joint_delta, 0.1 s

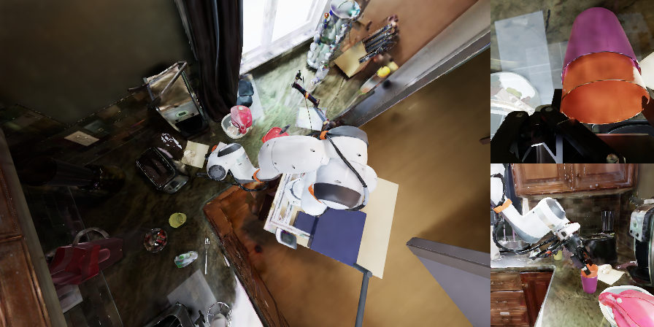R joints 2 -1 3 -140 -57 146 101, 538 -21 104, 33 -43 -84, 77 64 -3, 77. Camera 286 182 988, 8 -21 -97, -92 -38 0

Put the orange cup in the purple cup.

R494498494490499530500461
